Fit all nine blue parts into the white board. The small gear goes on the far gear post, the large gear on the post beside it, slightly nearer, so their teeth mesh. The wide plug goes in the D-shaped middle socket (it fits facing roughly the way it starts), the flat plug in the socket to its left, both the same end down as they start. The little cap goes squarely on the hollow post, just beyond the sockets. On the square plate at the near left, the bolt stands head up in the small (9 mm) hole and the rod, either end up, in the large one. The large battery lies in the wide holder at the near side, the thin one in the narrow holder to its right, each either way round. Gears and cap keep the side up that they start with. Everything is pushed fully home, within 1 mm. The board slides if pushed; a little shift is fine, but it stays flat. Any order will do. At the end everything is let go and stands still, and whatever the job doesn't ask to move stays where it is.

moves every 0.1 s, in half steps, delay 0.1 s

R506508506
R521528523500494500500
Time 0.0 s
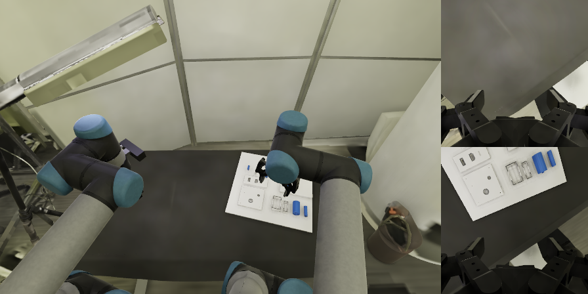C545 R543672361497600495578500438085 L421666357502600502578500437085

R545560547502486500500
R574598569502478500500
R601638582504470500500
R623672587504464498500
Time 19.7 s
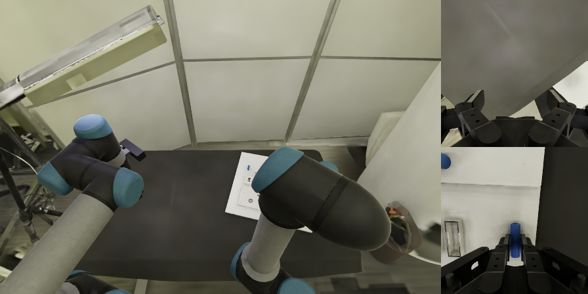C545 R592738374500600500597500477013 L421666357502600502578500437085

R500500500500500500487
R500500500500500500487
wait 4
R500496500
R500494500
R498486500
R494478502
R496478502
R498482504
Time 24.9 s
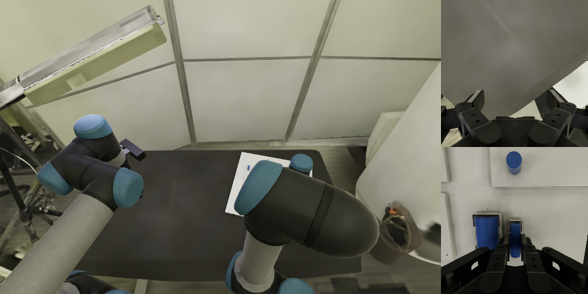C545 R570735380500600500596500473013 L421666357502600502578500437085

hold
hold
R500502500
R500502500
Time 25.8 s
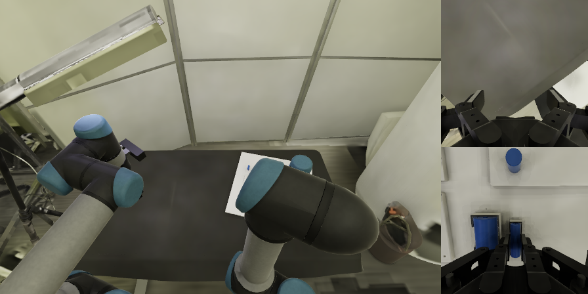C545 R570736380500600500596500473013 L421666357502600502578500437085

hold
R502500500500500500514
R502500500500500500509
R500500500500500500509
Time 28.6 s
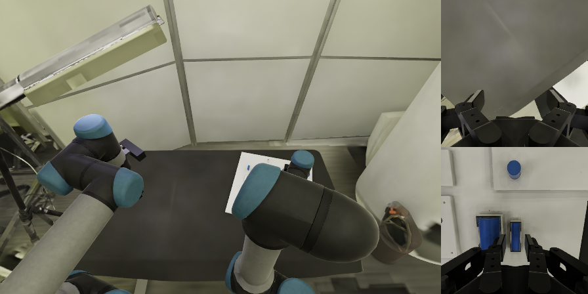C545 R571731381500600500596500473027 L421666357502600502578500437085

R502496502
hold
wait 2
R508492529
R527476592
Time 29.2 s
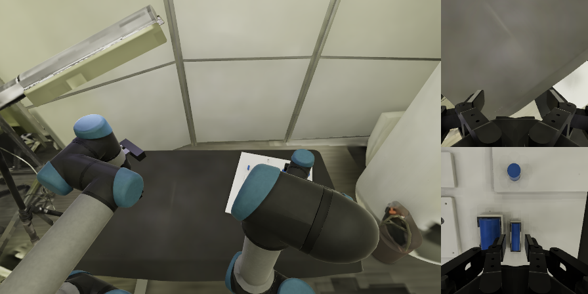C545 R571730382500600500596500473027 L421666357502600502578500437085

R541464651
R542464667
R532474634
R519486589
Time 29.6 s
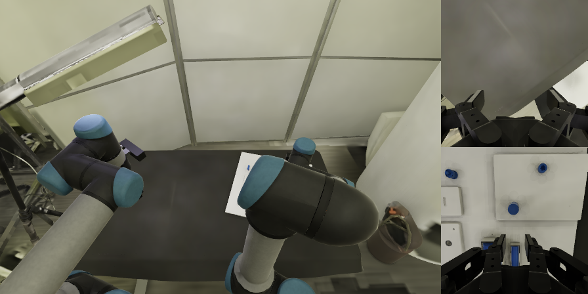C545 R575726396500600500596500473027 L421666357502600502578500437085

R509496549
R503500522
R500504508
R498504498
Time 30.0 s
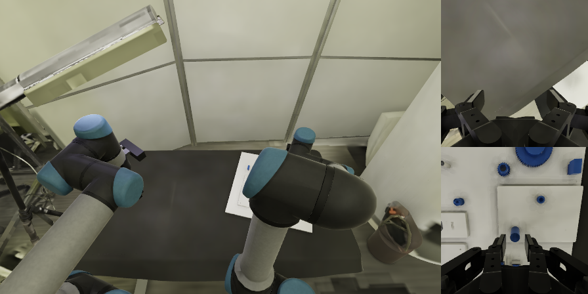C545 R577724405500600500596500473027 L421666357502600502578500437085

R498504492
R499502490
R499502490
R498500492
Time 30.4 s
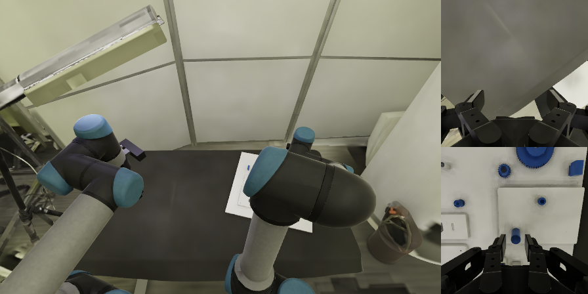C545 R577725405500600499596500473027 L421666357502600502578500437085

R500498494
hold
hold
hold
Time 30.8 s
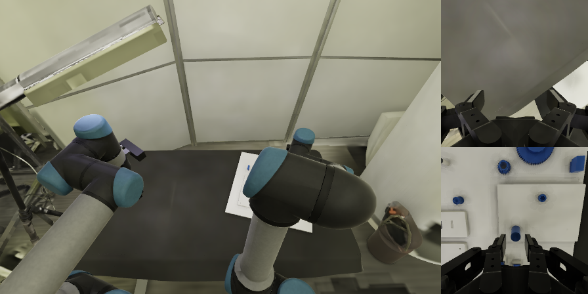C545 R577725404500600499596500473027 L421666357502600502578500437085

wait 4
R500506502
R500512502
R500518502
R500526500
R498530500
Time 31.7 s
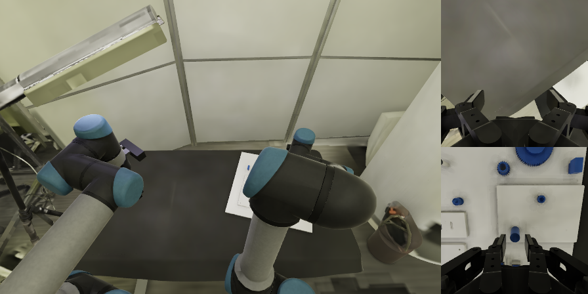C545 R577725405500600500596500473027 L421666357502600502578500437085

R498532498
R498530498
R498528498
R498526496
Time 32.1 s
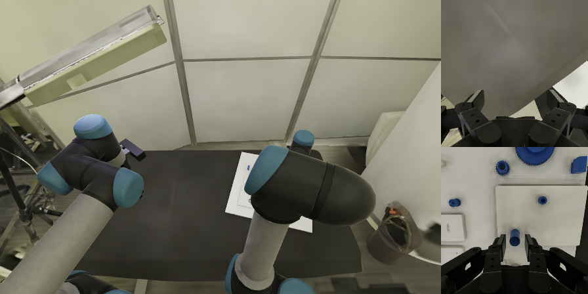C545 R577728405500600500596500473027 L421666357502600502578500437085

R496522496
R496520496
R496516496
R496514496
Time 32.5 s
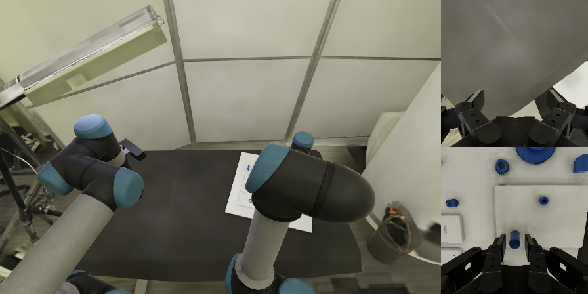C545 R577730405500600500596500473027 L421666357502600502578500437085

R498512496
R498512496
R498510496
R498510498498500500473
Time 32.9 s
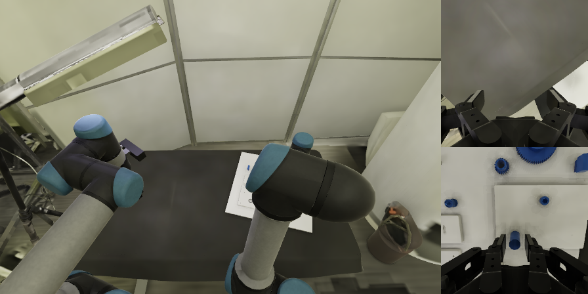C545 R577731405500600500596500473027 L421666357502600502578500437085

R498508498498500500473
R498508498498500500473
R498508498
R498506498500500500483
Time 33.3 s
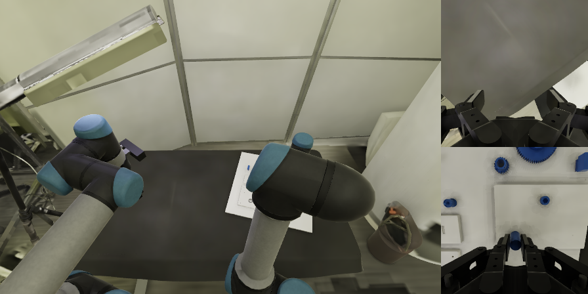C545 R577731405501600500596500473016 L421666357502600502578500437085

R496502496500500500485
R498500496500500500485
R498500496498500500485
R498500496
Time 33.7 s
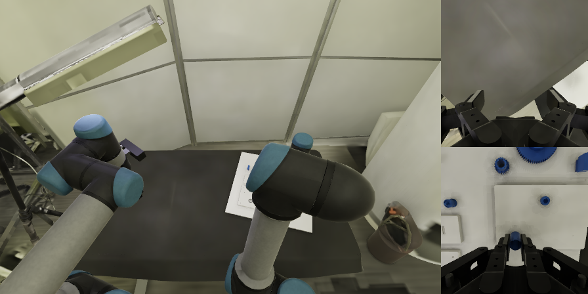C545 R577731405501600500596499473015 L421666357502600502578500437085

R498500496
R498500496
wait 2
R498498498
R498496498
R498494500
R500490500
R500488500
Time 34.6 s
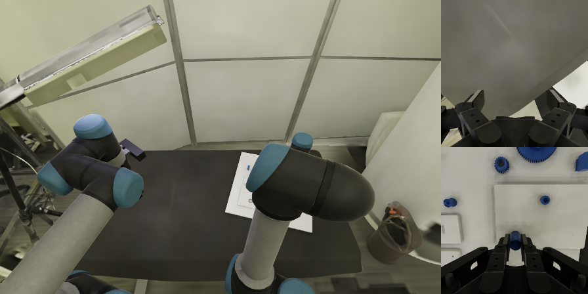C545 R577731405501600500596499473015 L421666357502600502578500437085

R500484500
R500482500
R500476500
R500474500
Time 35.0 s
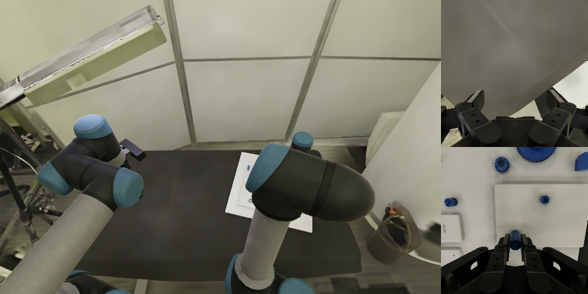C545 R577730405500600499596499473015 L421666357502600502578500437085

R496470500
R492468500
R494472500
R494478500
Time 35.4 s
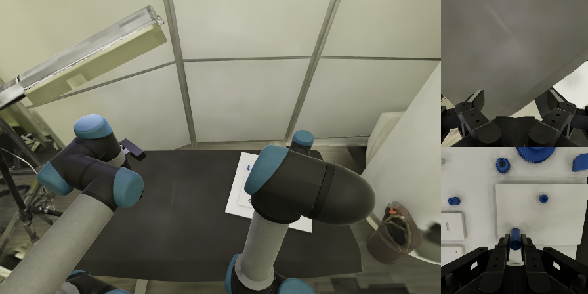C545 R577728404500600499596499473015 L421666357502600502578500437085

R496484502
R498486502
R500488502
R500490502
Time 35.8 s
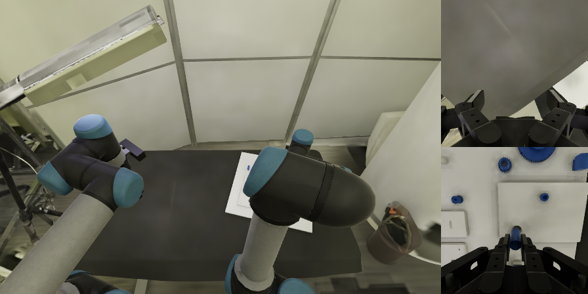C545 R576727404500600499596499473015 L421666357502600502578500437085

R500492502
R500494502
R500496502
hold
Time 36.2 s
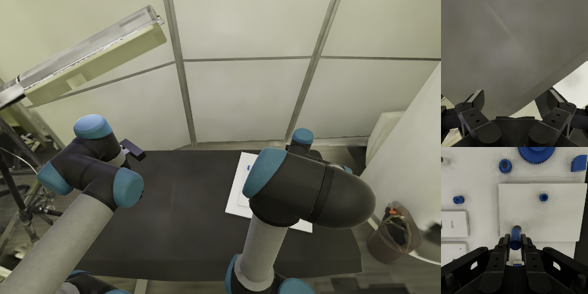C545 R576725404501600499596499473015 L421666357502600502578500437085

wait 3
R470504496
R399506480
R312510455
R242514421
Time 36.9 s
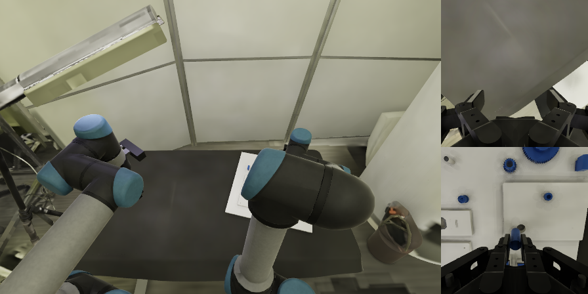C545 R572725404501600499596499473015 L421666357502600502578500437085

R280512427
R279514409
R323512415
R374510434
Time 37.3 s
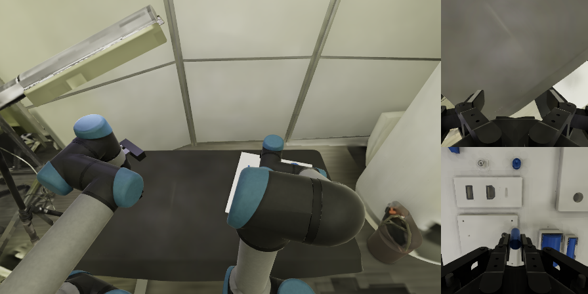C545 R544726396501600499596499473014 L421666357502600502578500437085

R421508455
R458506473
R479504485
R492502492
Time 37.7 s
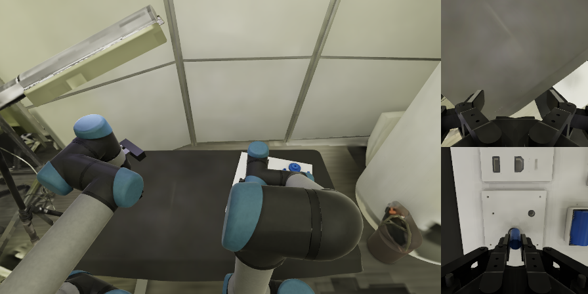C545 R532727389501600499596499473015 L421666357502600502578500437085

R500502498
R506500502
R508500504
R508500504
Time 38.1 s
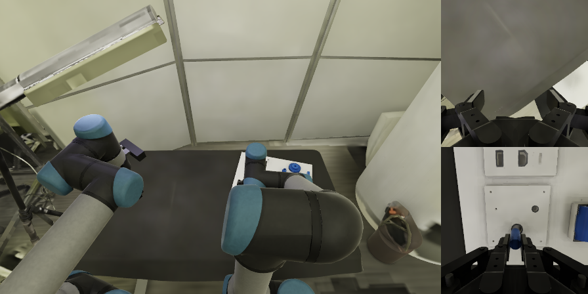C545 R530728388501600499596499473015 L421666357502600502578500437085

R506500504
R504500504
R502500504
hold
